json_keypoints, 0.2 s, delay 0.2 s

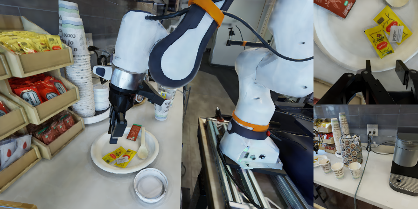R 449 168 82, 20 13 -97, -49 87 2, 44. Camera 282 516 393, 10 -88 -46, -98 -16 9
{"arm": {"points": [425.2, 152.2, 198.8, 464.6, 139.8, 81.7, 433.0, 195.5, 82.7]}}

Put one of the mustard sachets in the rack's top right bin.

{"arm": {"points": [440.2, 160.8, 177.9, 475.5, 161.2, 58.9, 426.8, 202.2, 61.7]}}
